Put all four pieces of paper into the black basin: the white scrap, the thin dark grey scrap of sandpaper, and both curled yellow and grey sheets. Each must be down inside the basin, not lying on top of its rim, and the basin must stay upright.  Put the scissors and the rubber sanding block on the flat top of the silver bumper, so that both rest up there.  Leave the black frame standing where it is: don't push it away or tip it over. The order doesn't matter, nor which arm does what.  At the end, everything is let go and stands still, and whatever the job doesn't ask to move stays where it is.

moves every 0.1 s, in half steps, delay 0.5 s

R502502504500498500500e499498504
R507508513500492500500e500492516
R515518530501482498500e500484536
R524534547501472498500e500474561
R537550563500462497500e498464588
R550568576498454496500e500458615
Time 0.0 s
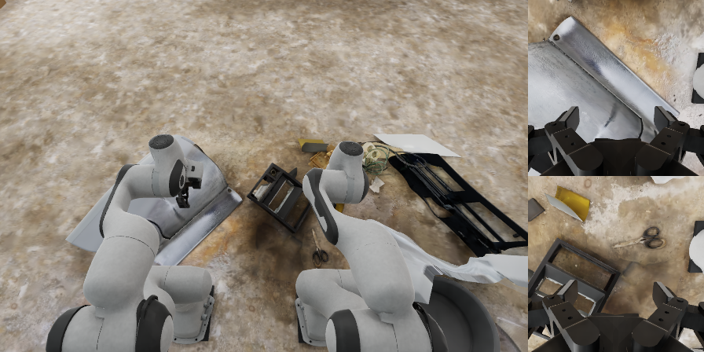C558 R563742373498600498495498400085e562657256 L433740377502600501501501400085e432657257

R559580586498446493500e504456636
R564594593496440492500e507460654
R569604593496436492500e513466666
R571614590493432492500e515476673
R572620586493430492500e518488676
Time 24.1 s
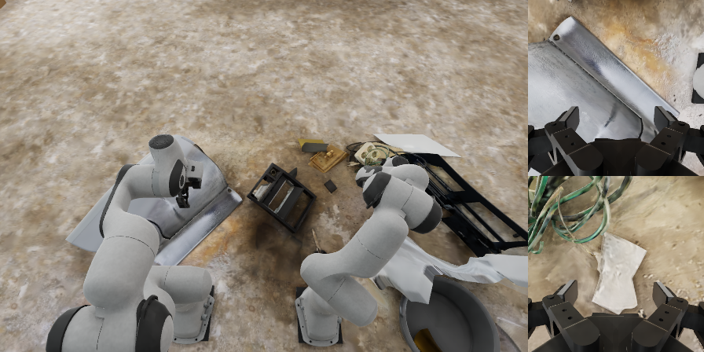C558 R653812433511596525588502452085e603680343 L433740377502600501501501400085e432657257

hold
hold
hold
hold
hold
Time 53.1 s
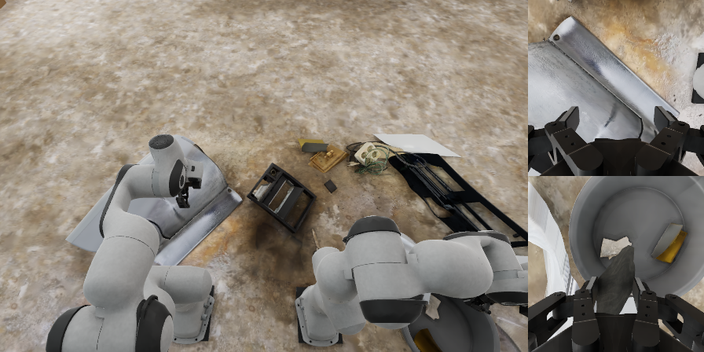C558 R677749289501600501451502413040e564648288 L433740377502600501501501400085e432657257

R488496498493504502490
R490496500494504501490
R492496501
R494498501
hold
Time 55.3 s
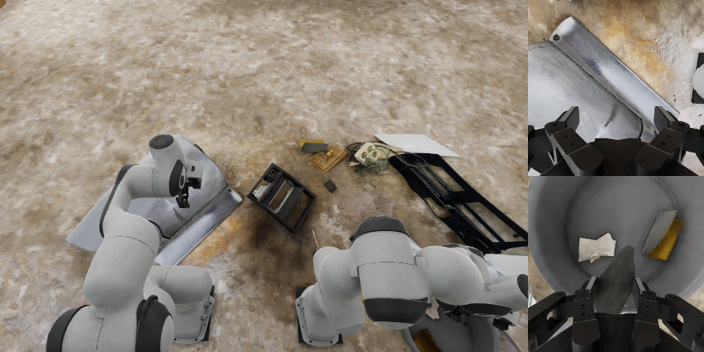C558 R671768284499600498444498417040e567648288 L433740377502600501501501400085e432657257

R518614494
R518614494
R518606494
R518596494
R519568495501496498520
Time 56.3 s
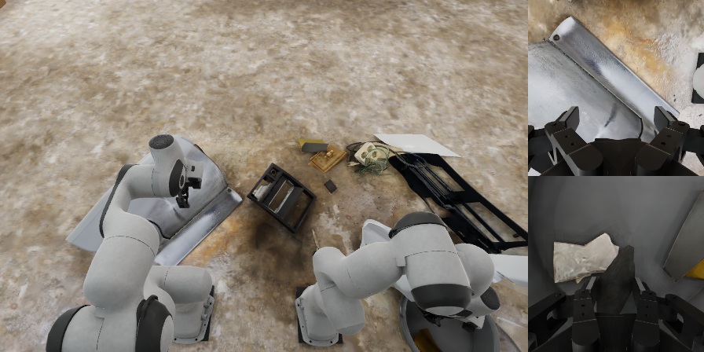C558 R670804285499600499444499417040e596655294 L433740377502600501501501400085e432657257

R518512491
R511512493
R507510498
R503504500
hold
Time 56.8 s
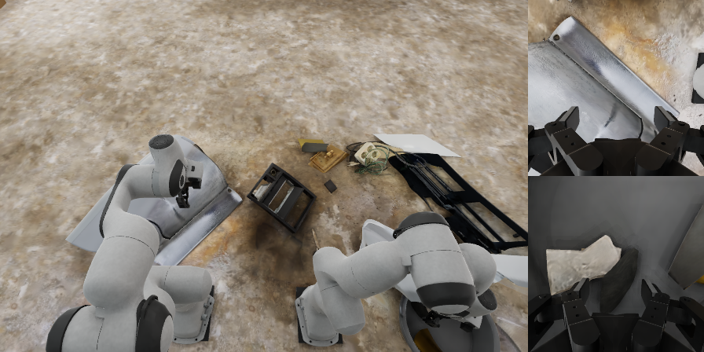C558 R671807285499600499444499417060e599657295 L433740377502600501501501400085e432657257

R499496502
R499460502
R497428500
R496380502
R489342501
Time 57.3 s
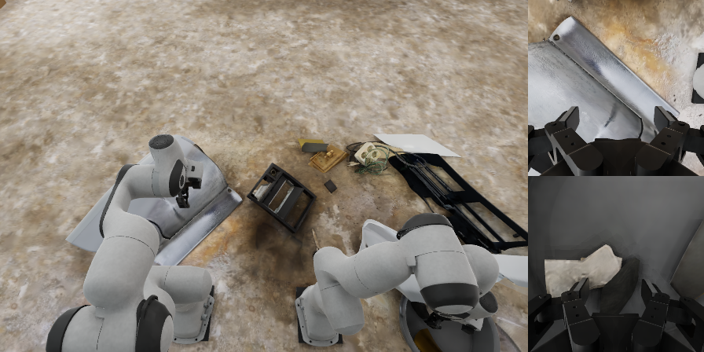C558 R673809283500600499445499417060e602658295 L433740377502600501501501400085e432657257

R485316509
R480356509
R474360513
R479368529
R488360544497504503500
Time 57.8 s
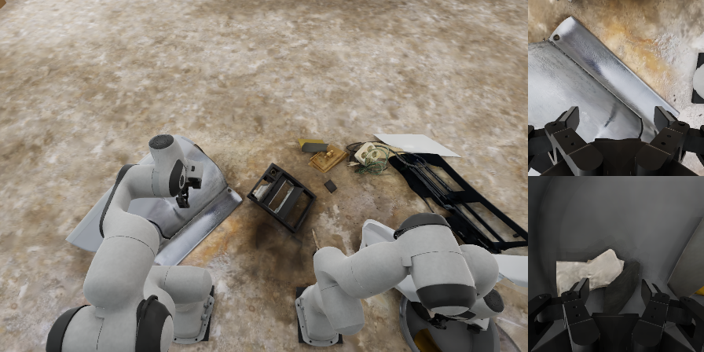C558 R675802283501600499446500416060e597656294 L433740377502600501501501400085e432657257

R504358572496504502504
R511362591494504501500
R515372602492502501506
R519382605492502501500
R523388603492504501505
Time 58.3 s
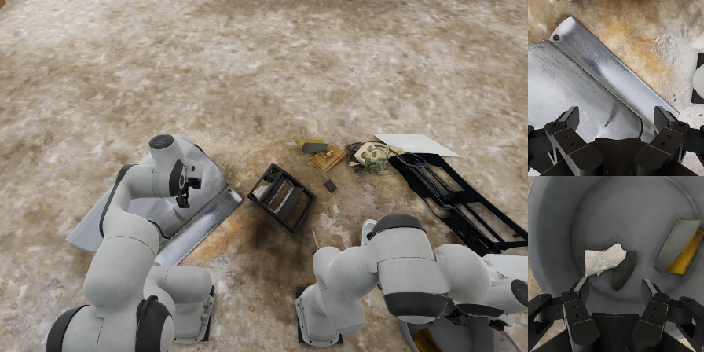C558 R677776286502600501446502416060e577650290 L433740377502600501501501400085e432657257

R525390597492506501500
R529390595490506502500
R532390595490506502500
R522424562490506502500
R513460528492506504500
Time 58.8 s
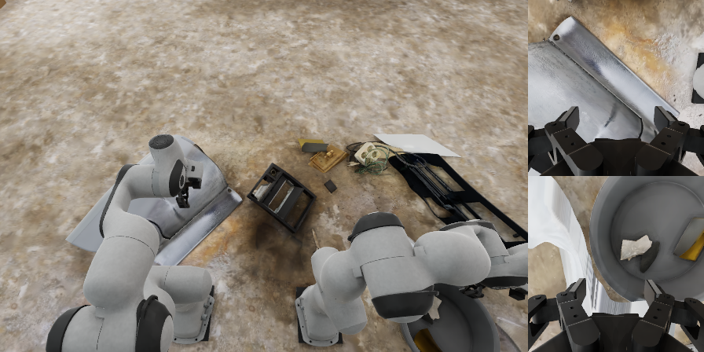C558 R682754303504600501448503415067e569648290 L433740377502600501501501400085e432657257

R503488497491508505500
R497502482492508507500
R493502479492508507500
R492498481492508507500
R495494483493506502500
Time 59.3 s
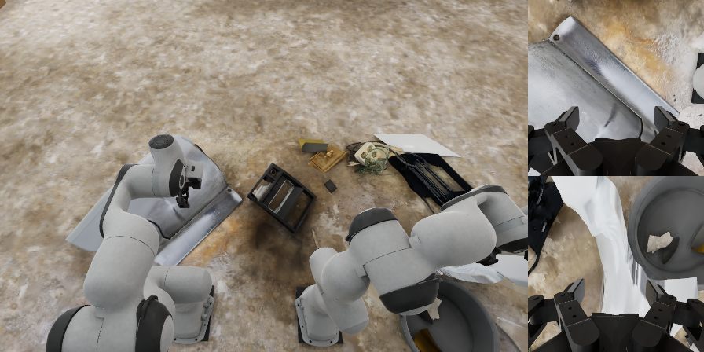C558 R688733325507600501449504414070e570648293 L433740377502600501501501400085e432657257

R498494490494504501500
R497496497
R496498502
R497500503
hold
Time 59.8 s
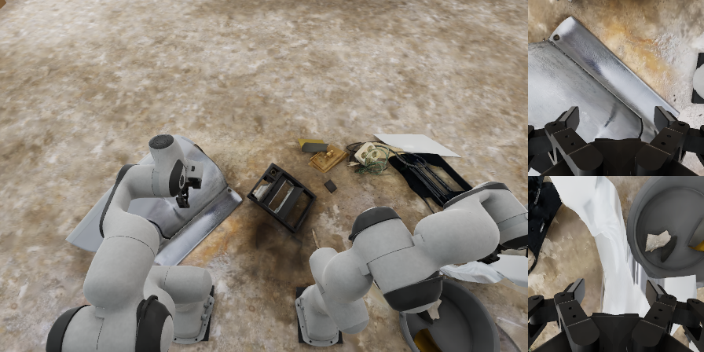C558 R689733325505600498447501415070e572649294 L433740377502600501501501400085e432657257

hold
hold
hold
hold
hold
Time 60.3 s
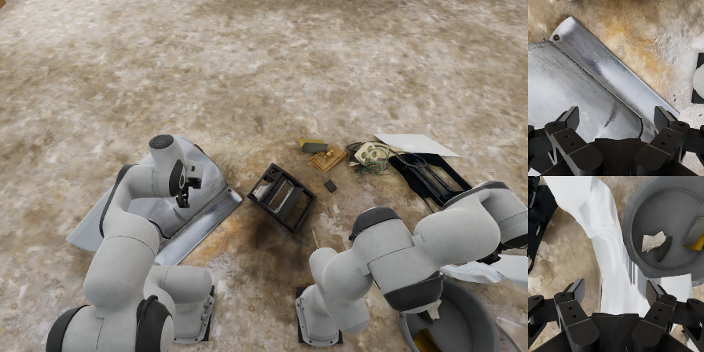C558 R689732324505600496446499416070e572649294 L433740377502600501501501400085e432657257

R502502514e503500503
R509510559497494497500e520502513
R518522627495490493500e542508534
R523538711493484489500e568516559
R514560796493478484500e587528593
R513554736496482486500e575524578
R487570782497478485500e577536603
R448584827501474483500e567552631
R460564755503482484500e550544607
R400584810505476484500e537560632
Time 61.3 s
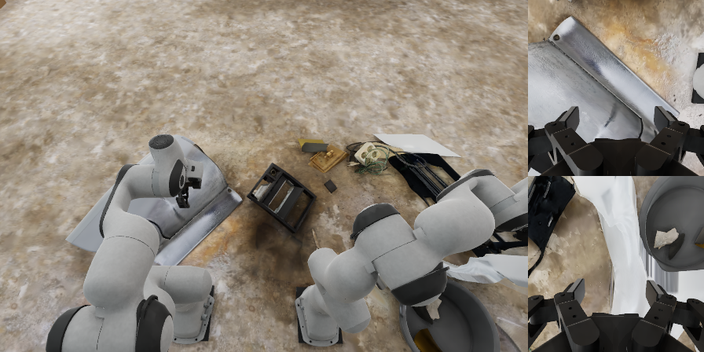C558 R688734342508600494451498413070e575650299 L433740377502600501501501400085e432657257

R433562708507484488500e526546595
R370582765513478487500e510562621
R407560689510486490500e507548587
R326584745515480491500e489568616
R372564679512486494500e492554586
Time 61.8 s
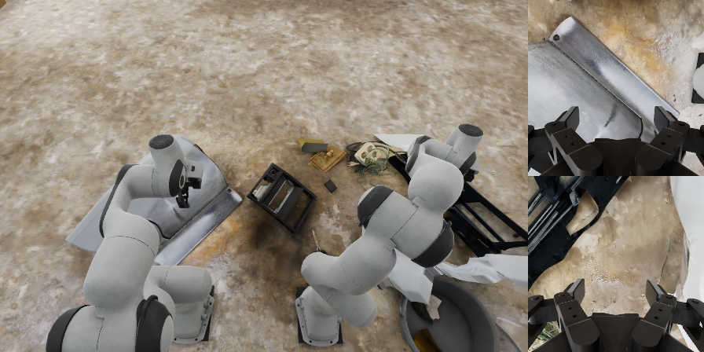C558 R677747397518598494465500406070e585656317 L433740377502600501501501400085e432657257

R294588719517478495500e471574610
R355566655514484498500e480558579
R288586678518480499500e459574596
R353564626514488501500e473558568
R299578636516484503500e456570577
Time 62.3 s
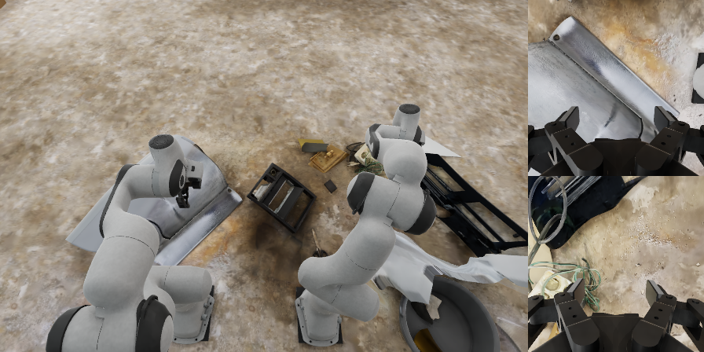C558 R650760439524597500478506403070e585664335 L433740377502600501501501400085e432657257

R271586629517484504500e444576576
R327566600515488504500e458562559
R336562584513490506500e459560551
R393544563512494504500e476546537
R447524547512496504500e492532522
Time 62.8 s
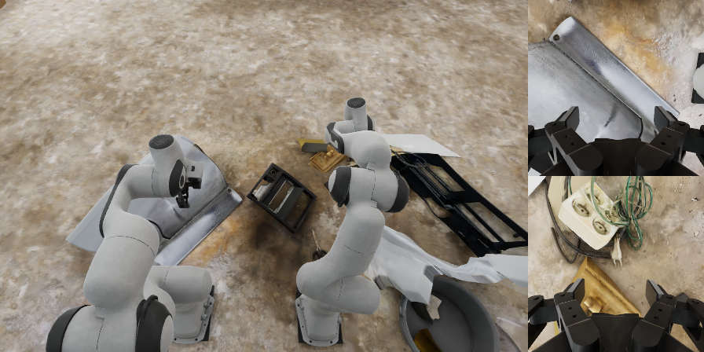C558 R615773465525596509490512401070e578673349 L433740377502600501501501400085e432657257

R484512533509500505500
R504504524508500506500
R509500520506502505500
R508500519506500505500
R505502517506500505500
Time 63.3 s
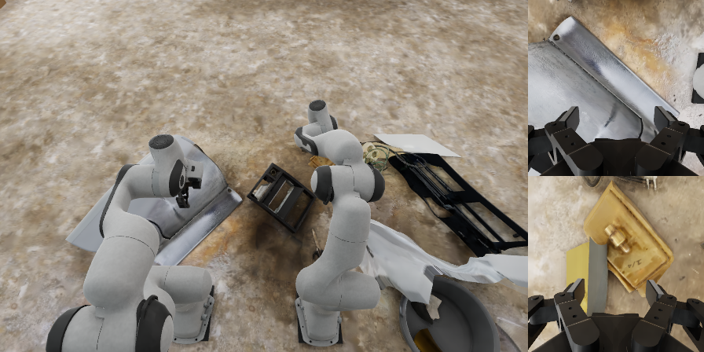C558 R578785480523596516499517401070e567683359 L433740377502600501501501400085e432657257

R502504514505500504500
R498506509
R496504505
R496502502
hold
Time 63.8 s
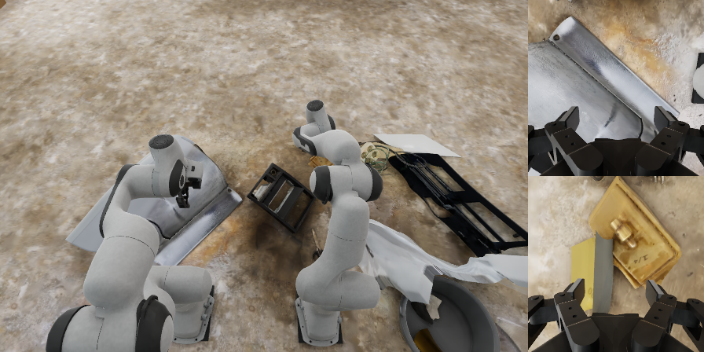C558 R576786483523596518499519402070e567684360 L433740377502600501501501400085e432657257

hold
hold
hold
hold
R507522503
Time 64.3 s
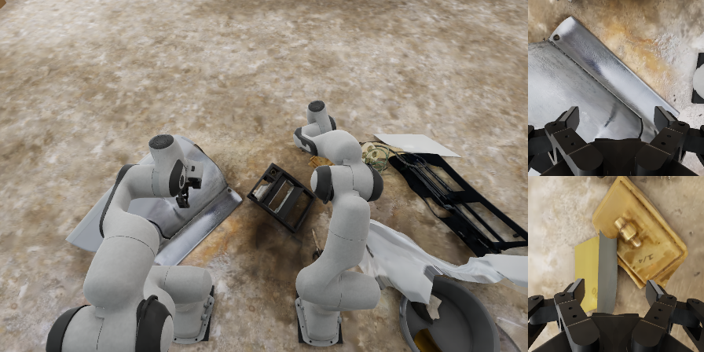C558 R576787484521596520499520402070e568686361 L433740377502600501501501400085e432657257

R512544510
R516564515500498500500
R518576519
R518580522
R518574522
R514552521
R512536520501498498495
R512524517501498498495
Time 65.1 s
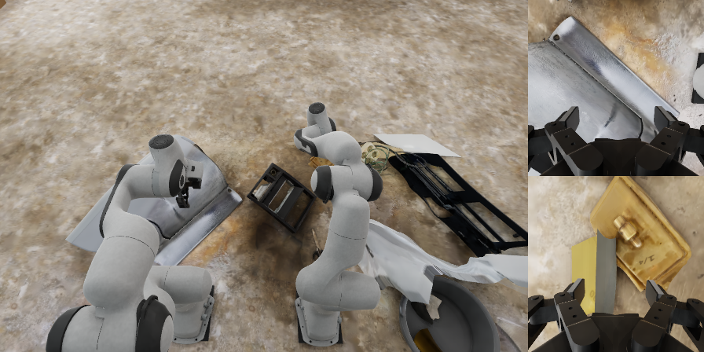C558 R577792485521596519499520402070e569688363 L433740377502600501501501400085e432657257

R509514515503498497480
R508510512503498497483
R507506508500498497460
R506504505500498497460
R506502505500498497460
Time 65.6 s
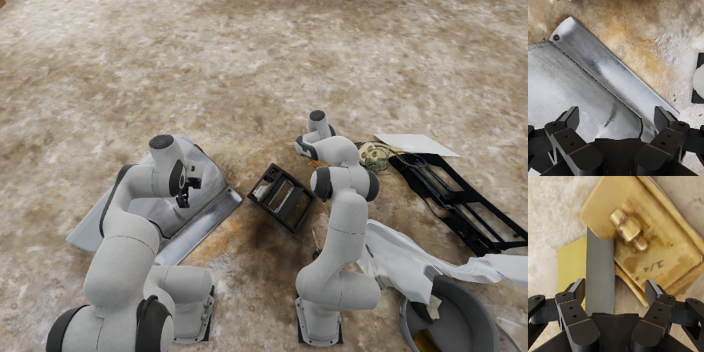C558 R579804487520596519499520402066e570696367 L433740377502600501501501400085e432657257

R506502502500498497460
R506502502500498497469
R504504501500498497478
R502504501500498497488
hold
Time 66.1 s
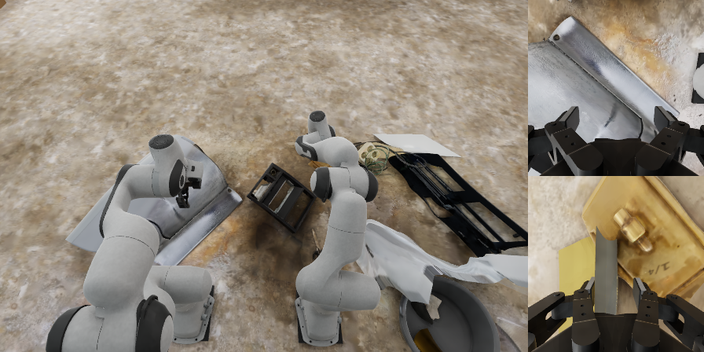C558 R580805488520596520499521402036e570698368 L433740377502600501501501400085e432657257

hold
hold
hold
hold
hold
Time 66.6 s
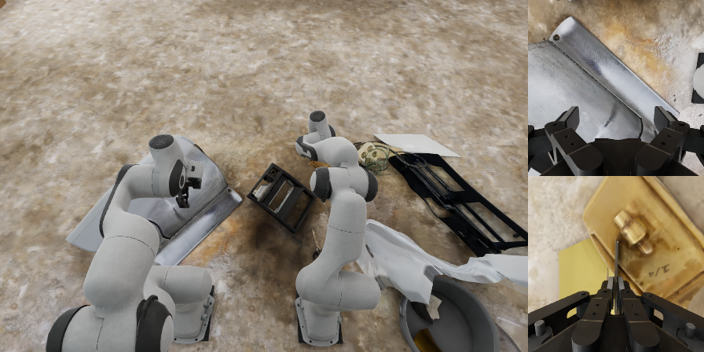C558 R580805488521596520499521402003e570698368 L433740377502600501501501400085e432657257

hold
R504496501500500513497
R504490501500500523497
R503486503500500536497
R499484504499500546497
R492486507500500538497
R482490509501500531497
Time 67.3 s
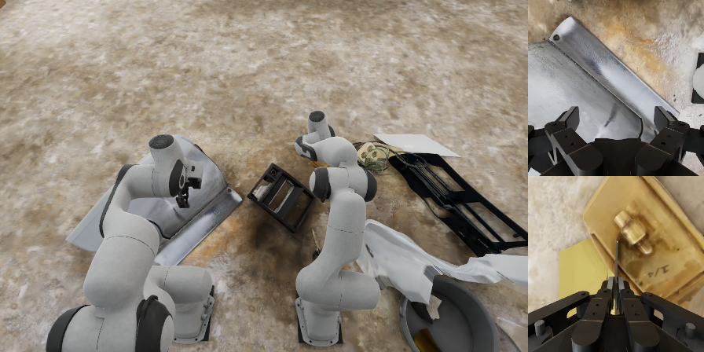C558 R580805488521596520500521402003e570698368 L433740377502600501501501400085e432657257

R475496506498500522497
R465496505498500519497
R461494507496498517497
R462490506496498517497
R466490501496498515497
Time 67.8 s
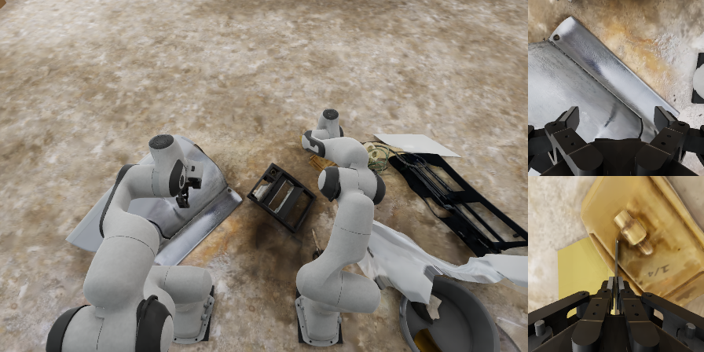C558 R582804490505598521496521402003e577699367 L433740377502600501501501400085e432657257

R471490497497500513497
R475488496497500510497
R475490496497500510497
R475490496497500510497
R478490495497498507497
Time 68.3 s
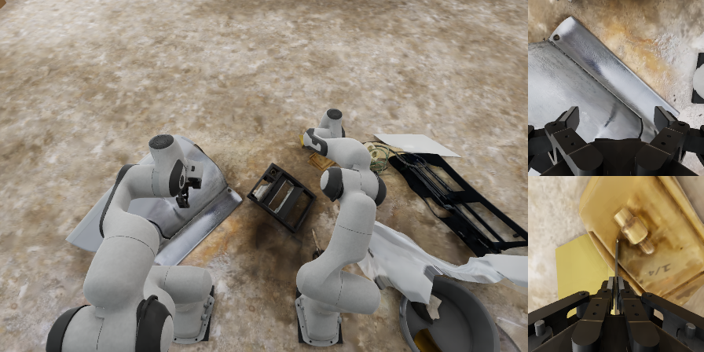C558 R581804491499598521495521402003e579701367 L433740377502600501501501400085e432657257

R488492496498500506497
R495494496
R501496496
R503498497
R503498497
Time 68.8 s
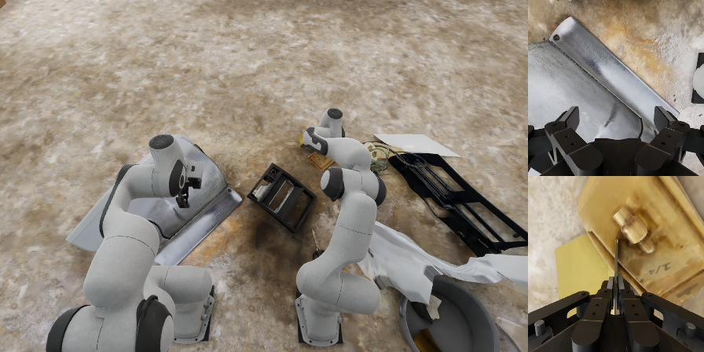C558 R579804492496598521494521402003e579702367 L433740377502600501501501400085e432657257

R503498497
R503498497
R503498497
R503498497
R503498497
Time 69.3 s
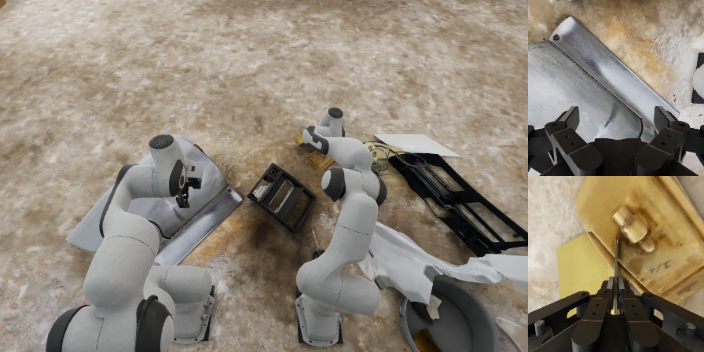C558 R577803491493598521494520402003e580702367 L433740377502600501501501400085e432657257

R503498497
R503498497
R508498493
R513498490
R517498485
R521498481499500502497
R517498483
R516498480
R513498480499498502497
R508498481
R505500484501494508497
R501500486502492514497
R499502489502510514497
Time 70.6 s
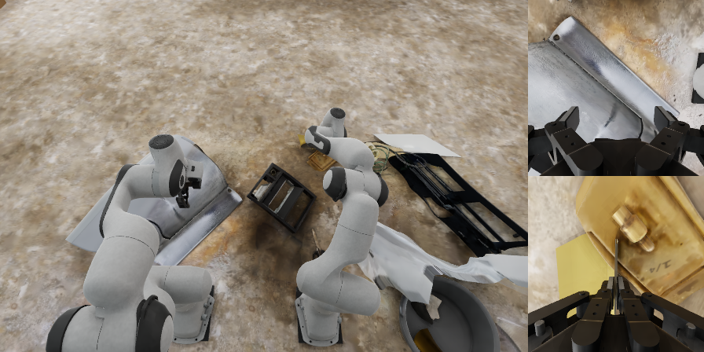C558 R580803491493598520493520402003e581701367 L433740377502600501501501400085e432657257

R499502492501526511497
R496504492499524507497
R495506493500520503497
R498506493502512501497
R498506493501510498497
